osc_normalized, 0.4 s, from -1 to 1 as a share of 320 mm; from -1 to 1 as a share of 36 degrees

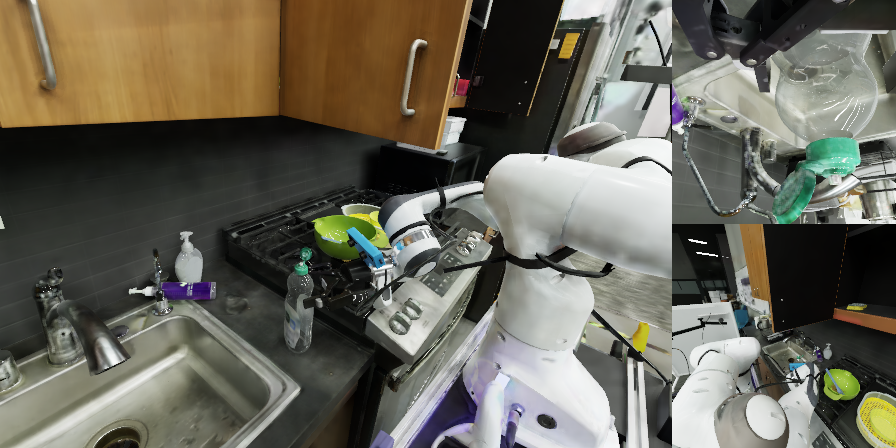R 415 93 286, 45 88 -12, -89 46 3, 84. Camera 0 515 727, 56 -72 -41, -76 -64 9

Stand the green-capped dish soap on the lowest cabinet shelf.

[0.000, 0.002, -0.001, 0.003, 0.000, 0.005, 0.00]
